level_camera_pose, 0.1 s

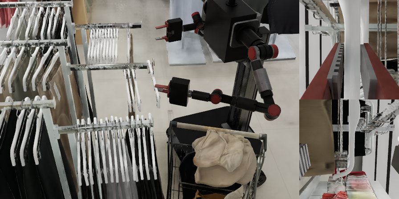R 50 1212 2026, -94 -1 -35, 1 -100 1, 70. L 39 1176 1442, -96 0 29, 0 100 0, 13. Base. Head 0 32. Camera 2384, 0 66 75, 100 0 0
R512803756406499465501400501070 L510794611404500529500600500013 B500500500 E500500

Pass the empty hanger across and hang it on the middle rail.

L506794611405501530501600500000
